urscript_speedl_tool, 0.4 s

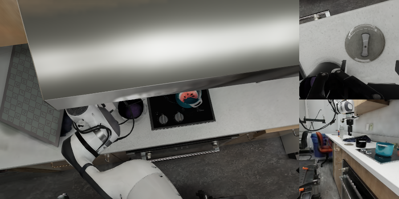R -205 980 207, 1 100 3, -100 1 7, 88. Camera 1084, 0 95 31, 100 1 0

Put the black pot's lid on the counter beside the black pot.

speedl(in_tool([0.001, -0.001, 0.000, 0.00, 0.00, 0.00]), a=5)
rq_move(1)
